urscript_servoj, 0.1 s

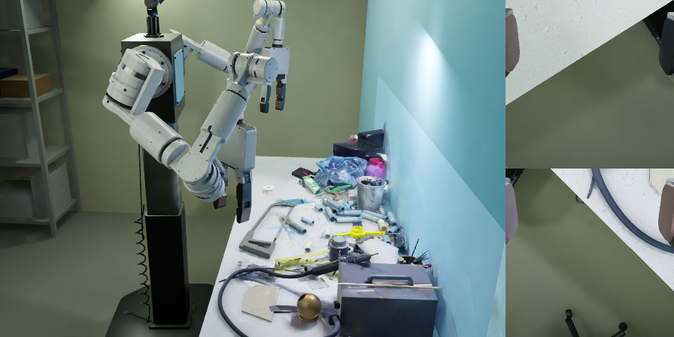R joints 151 -53 60 106 -103 136 13, 287 -457 236, -5 0 -100, 60 -80 -3, 101. L joints -150 -73 113 -106 -70 148 -23, 444 434 344, -6 -4 -100, -65 -75 7, 102. Torso joints 362. Base. Camera 352 -1847 884, 0 94 -34, 100 0 0
servoj([2.6331, -0.9281, 1.0539, 1.8509, -1.8033, 2.3787, 0.2293]) # right
rq_move(0) # right
servoj([-2.6099, -1.2758, 1.9638, -1.8562, -1.2188, 2.5819, -0.3947]) # left
rq_move(0) # left
set_torso([0.362])
set_base([0.000, 0.000, 0.0000])

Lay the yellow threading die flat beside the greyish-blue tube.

set_base([0.010, 0.001, 0.0033])
